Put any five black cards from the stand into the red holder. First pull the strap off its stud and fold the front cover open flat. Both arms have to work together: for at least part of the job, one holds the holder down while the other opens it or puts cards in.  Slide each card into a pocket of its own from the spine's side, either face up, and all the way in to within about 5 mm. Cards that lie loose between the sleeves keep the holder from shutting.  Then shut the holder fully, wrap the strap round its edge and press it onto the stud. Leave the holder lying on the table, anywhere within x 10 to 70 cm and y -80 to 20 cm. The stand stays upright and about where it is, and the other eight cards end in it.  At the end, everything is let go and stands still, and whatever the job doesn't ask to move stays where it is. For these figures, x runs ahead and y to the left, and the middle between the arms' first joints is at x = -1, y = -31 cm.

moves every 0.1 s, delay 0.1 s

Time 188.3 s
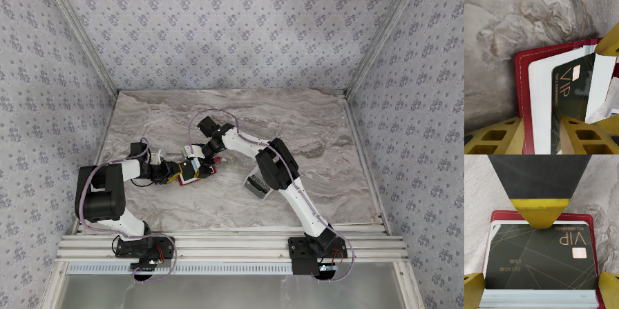C560 R461731367434570472461500592084 L450733362566570527565428526024

R498505499 L497506496497499503500
R498505499 L497506496497499503500
R498505499 L497506496497499503500
R498505499 L497506496497499503500
R498504499 L497506496497499503500
R499503500 L497506496497499503500
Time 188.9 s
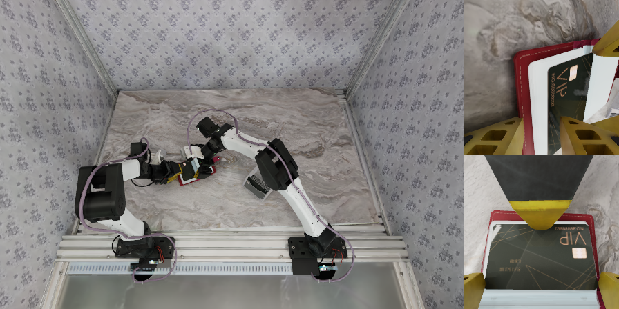C560 R461731366435571473462500592084 L450733362566570527565429526024

R500502500 L497506496497499503500
R500502500 L497506496497499503500
R500502500 L497506496497499503500
L497506496497499503500
L497506496497499503500
L497506496497499503500
L497506496497499503500
L497506496497499503500
L497506496497499503500
R499500500 L497506496497499503500
R498499500 L497506496497499503500
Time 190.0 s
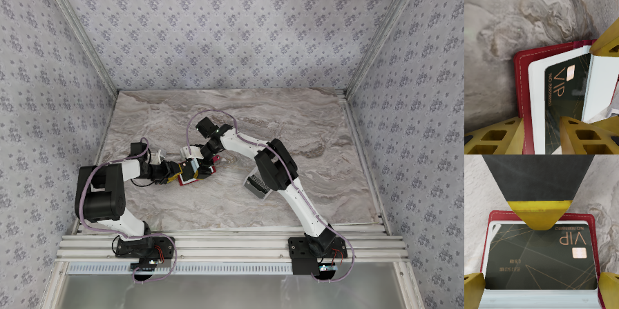C560 R461732366436572473462500593084 L450733362566570527565429526024

R498499499 L497506496497499503500
R497499499 L497506496497499503500
R497498499 L497506496497499503500
R497498499 L497506496497499503500
R497498499 L497506496497499503500
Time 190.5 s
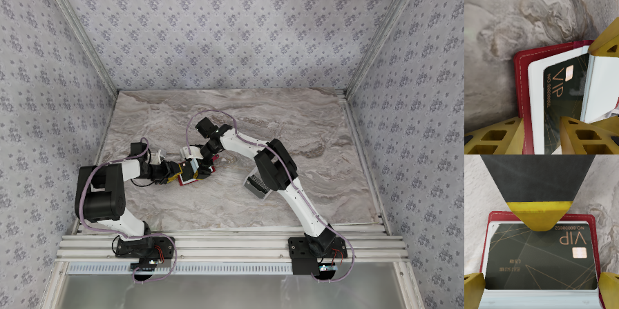C560 R460732366436572473462501593084 L450733362566570527565429526023

R497498499 L497506496497499503500
R497498499 L497506496497499503500
R497498500 L497506496497499503500
R498498500 L497506496497499503500
R498498500 L497506496497499503500
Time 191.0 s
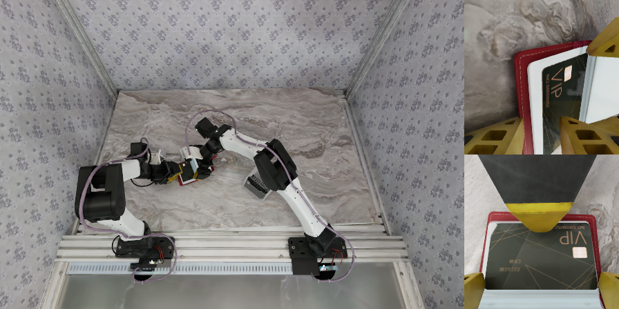C560 R460732366436572473462501593084 L450733362566570527565429526023

R498498500 L497506496497499503500
R498498500 L497506496497499503500
R499498500 L497506496497499503500
R499498500 L497506496497499503500
R499498500 L497506496497499503500
R499498500 L497506496497499503500
R499498500 L497506496497499503500
R499498500 L497506496497499503500
R499497500 L497506496497499503500
R498497500 L497506496497499503500
R498497500 L497506496497499503500
R498496500 L497506496497499503500
R498496500 L497506496497499503500
R498496500 L497506496497499503500
R498496500 L497506496497499503500
R498496500 L497506496497499503500
R498496500 L497506496497499503500
R498497500 L497506496497499503500
R498497500 L497506496497499503500
R498497500 L497506496497499503500
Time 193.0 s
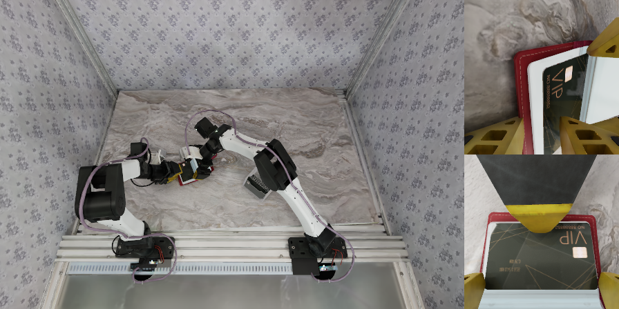C560 R460732366436572473463501593084 L450733362566570528565429526023

R499498500 L497506496497499503500
R499498500 L497506496497499503500
R499498500 L497506496497499503500
R499498500 L497506496497499503500
R499498500 L497506496497499503500
R499498500 L497506496497499503500
R499498500 L497506496497499503500
R499498500 L497506496497499503500
R499498500 L497506496497499503500
R501498500 L497506496497499503500
R503498501 L497506496497499503500
R503498501 L499498498497500503500
R503498500 L500489500497500503500
R502498500 L499483501498500503500
R503498500 L498478500
R504499500 L496477499
R508501500 L496475499
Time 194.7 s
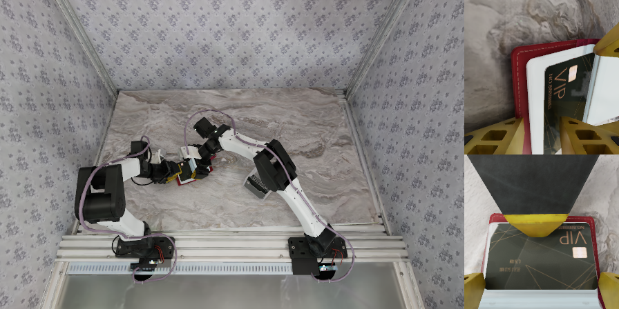C560 R458731366434571474462499593084 L449733361561575525569434530023

R512502502496500503500 L491475499503501497500
R513501502494500508500 L487475498504501496500
R513501501494500507500 L489475501505501496500
R514498503495501506500 L500473507506502496527
R513498503496501504500 L509472511507503496527
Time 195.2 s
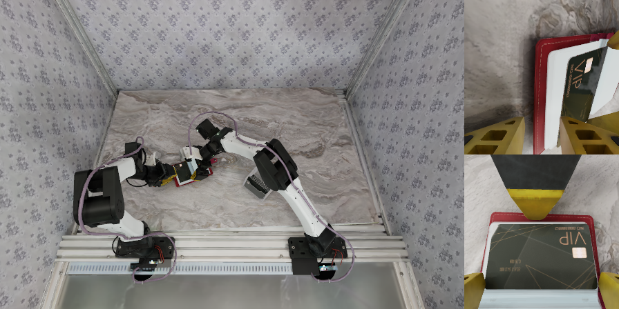C560 R458731365429563470461499592084 L444733357560577523569436533030

R513499503496501503500 L512471514508502496514
R512499503496502502500 L512475512506501496500
R512499503496502501500 L512474514506500496500
R512499503497502499500 L508475515506499496500
R513499503496502502500 L505475515507499496500
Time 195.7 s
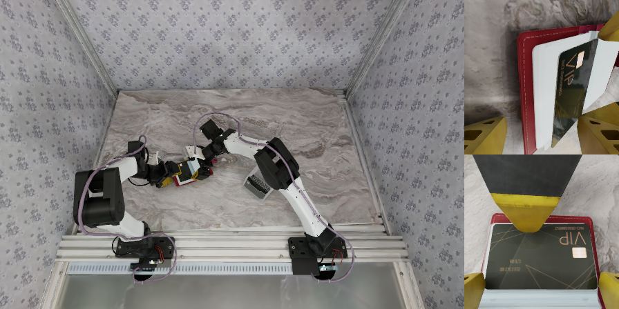C560 R458731365424556468460499592084 L448732357562576520570435531050

R514499503494502505500 L503475516508499497500
R514498504493502509500 L503475515508499497500
R514498505492502511500 L503475515508500497500
R513498505492502512500 L503474515508500496500
R512498505492502512500 L503478513507500496500
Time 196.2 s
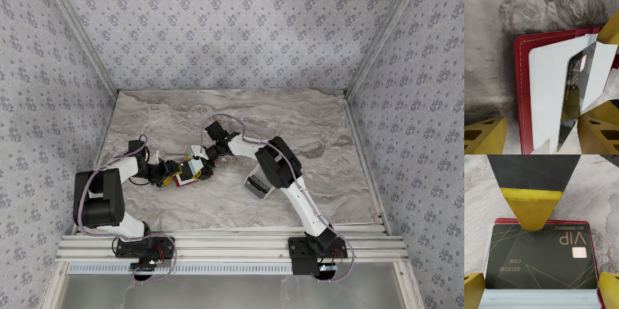C560 R459730365418545465460498592084 L448730359561576522570435531050

R511498504494502507500 L504486506504500496500
R509499504495502503500 L503494500500500497500
R507499503497501500500 L502498499
R508501503497501499500
R509503503497502498500
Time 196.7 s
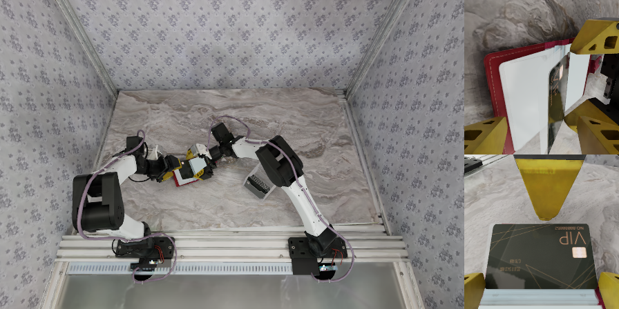C560 R460729366414534463460498592084 L448725361563573526568432527050

R509504503497502497500
R508504503498502497500
R506502502498502497500
R504502500498501497500
R503502498
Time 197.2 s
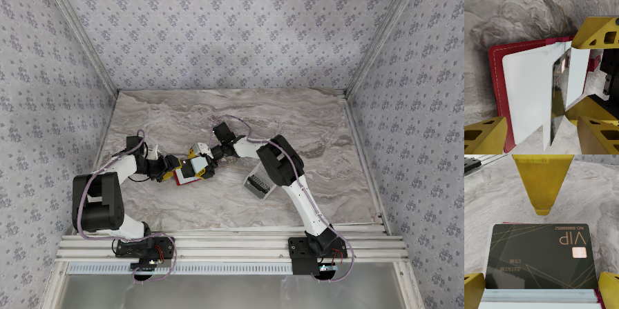C560 R462730367413534464461499592084 L449725361564573526567431527050

R502501498
hold
hold
hold
hold
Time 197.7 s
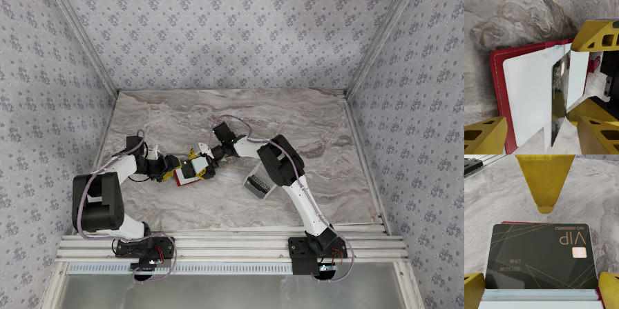C560 R462730366414535463461502592084 L449725361564573526567431527050

hold
hold
L509501502
L516501504
L520502505
L512502508
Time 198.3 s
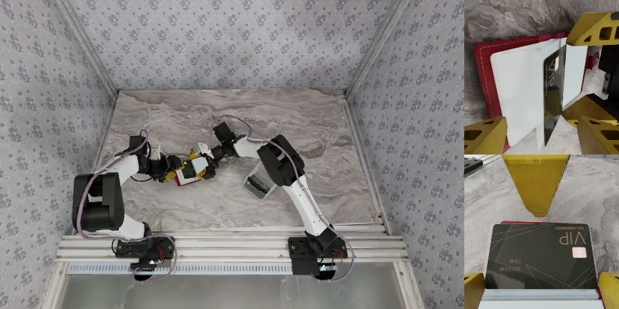C560 R462730366414535463462502592084 L452725360565573523567431528050

L507503510503497501500
L506503511503497502500
L507504510503498502500
L507505508502499502500
L506505509502498502500
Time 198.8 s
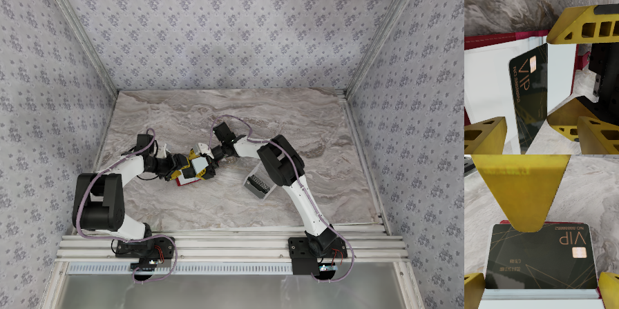C560 R462730366414535464462502592084 L457724362565572524566431528050

L506506509502498502500
L505505510502499502500
L503504509502499502500
L501503509503499502500
L500501509504499502500
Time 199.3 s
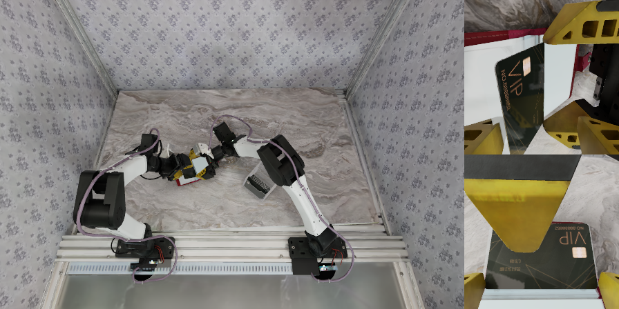C560 R462730366414536464462502592084 L459726362564573523567432530050

L500501509504499502500
L500501509504499501500
L500501508504500501500
L500500508504500501500
L500500506503500501500
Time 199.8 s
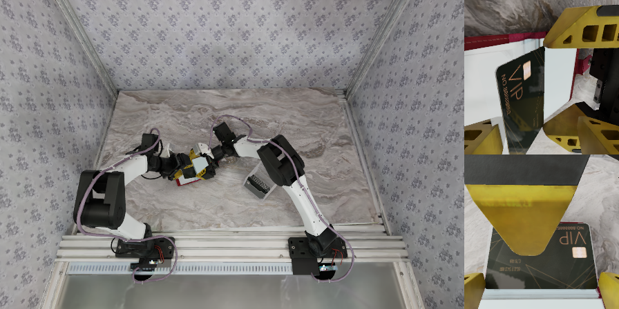C560 R463730366414536464462502592084 L459726363564573524567432530050

L500500504
L500500502
hold
hold
hold
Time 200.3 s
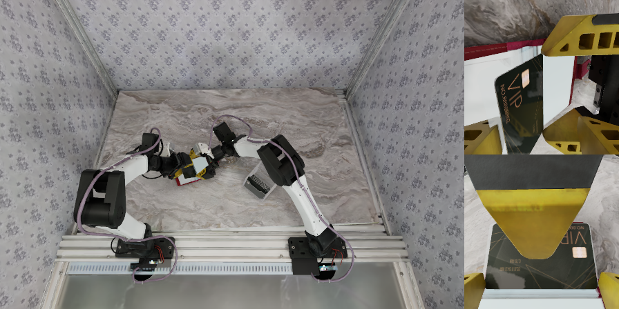C560 R463730367414536464462502593084 L459726365563573525568432528050

R500500500500500501514
R500500500500500501509
R499500500500500501506
L500501497
L500501497
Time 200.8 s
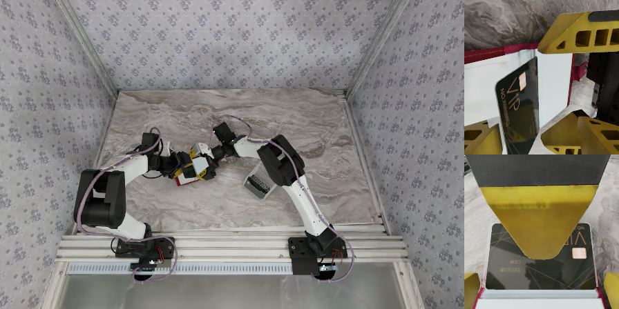C560 R462730367414535464462501593092 L459726365563573526567431527050

L500501497
R503498500 L500501497
R505496501 L500501497
R515489505 L500501497
R525482510 L500501497
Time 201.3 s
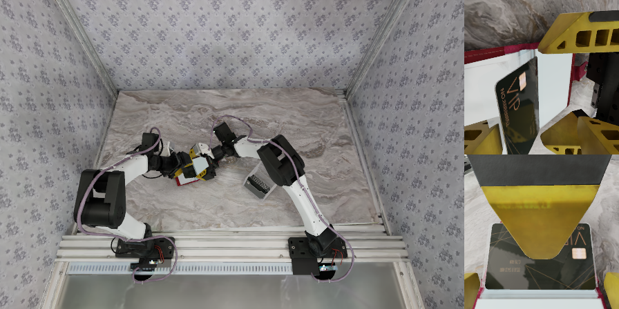C560 R463730367413535465462500593092 L459726365563573526567431527050

R534475513 L500501497
R539473513 L500501497
R538472510498498499500 L500501498
R525479503498497499500
R518476494501495496500
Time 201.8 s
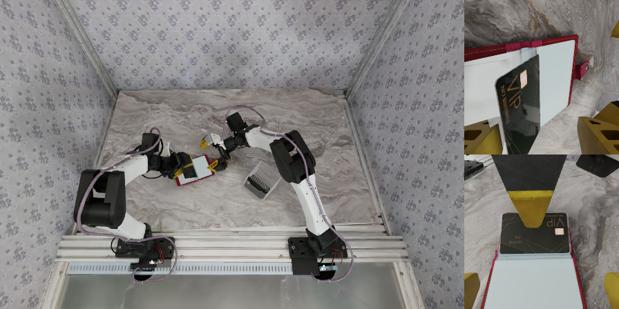C560 R476721374413536467465500594092 L459726365563573526567432528050

R516472486503493493500
R519473481507492487500 L508495503
R523477481510492483500 L516490506
R529487477512491479500 L523487511
R533495475512491477500 L524488515
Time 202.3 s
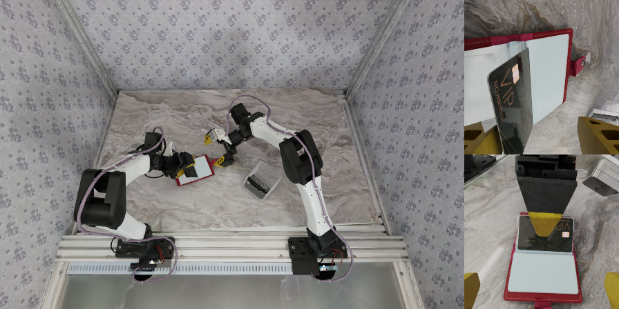C560 R482711371419549466458493591092 L464724365565573524568431527050

R537500471511491475500 L523491516501497501500
R539500470512490475500 L523494517501496501500
R542503467511490474500 L522498519502496501500
R546508465510490473500 L521501522503496501500
R544512467508491474500 L499501514504496501500
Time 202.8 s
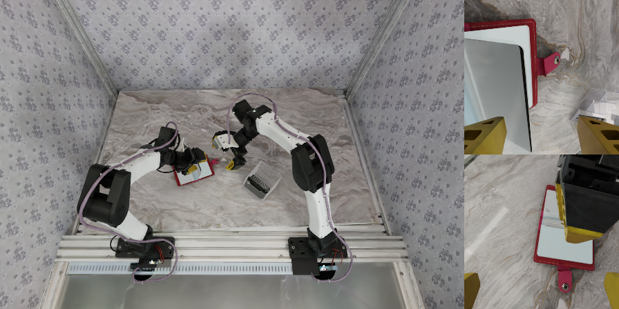C560 R493707364434570471449488585092 L474722367564574521568433528050

R541513471508492476500 L478499506504496500500
R537512475507493478500 L464497499505497500500
R536512476506493479500 L456498489504499500500
R535511477506493480500 L458499479504502500500
R534511477506494480500 L461500476503504500500
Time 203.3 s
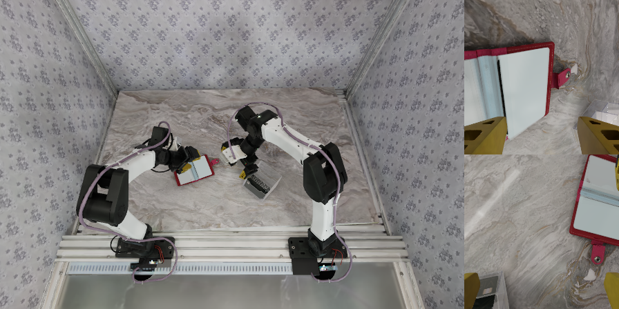C560 R504709356453585478441488580092 L465723369562574526567433532050

R534511478506494480500 L463503474502505499500
R532511479507494480500 L464505474502506499500
R531511481506494480500 L467507473502506499500
R526510485504495483500 L478505477502506499500
R527512486505494482500 L491501482502506499500
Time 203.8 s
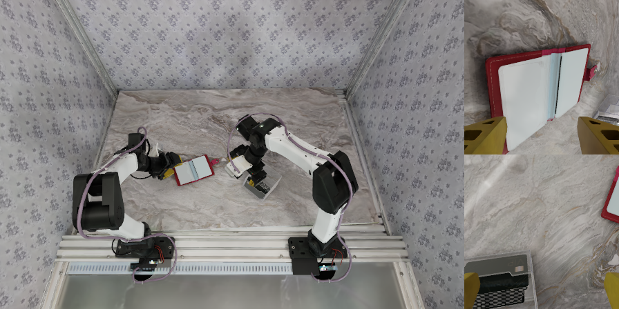C560 R512711350469594486435490575092 L448724363561574527567433532050

R529513485506494480500 L500499487502506499500
R528512484506494481500 L502498489502504498500
R524511488505495483500 L502498491502503498500
R522512492504497486500 L501498492502502498500
R520513494503497487500 L501498493
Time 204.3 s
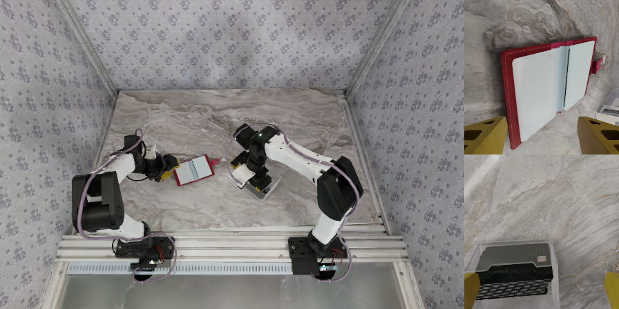C560 R518714345484598493429494570092 L447725361563574526568432529050

R517512494502498489500 L501499494
R514510495503498490500 L501499496
R513510496503498491500 L500500498
R513509496503498491500
R511507497502498492500
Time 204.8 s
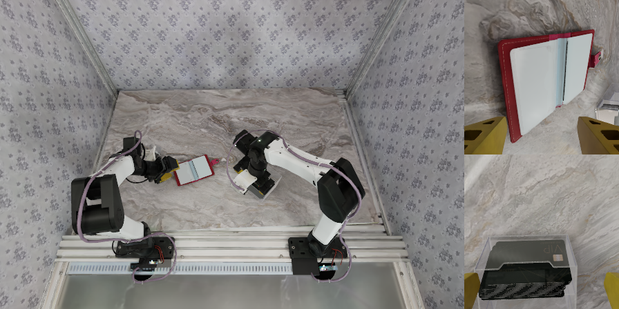C560 R521717343490599495428496569092 L447724360564573526567431527050

R510505498501499493500
R508503498500499494500
R509503497500499494500
R509503497500499494500
R509503497500499494500
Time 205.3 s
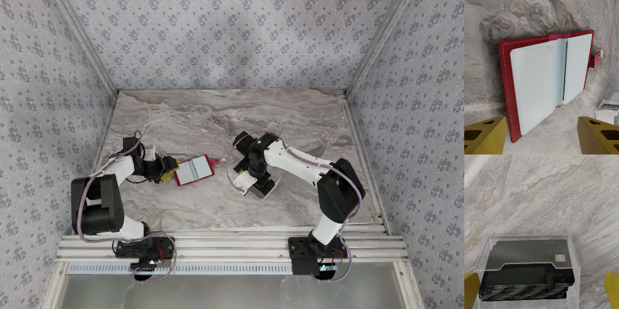C560 R521718343492600496427496568092 L447724360564572526567431527050

R508503497499499495500
R507502496499499496500
R506502496498500496500
R505502496498500497500
R503502497
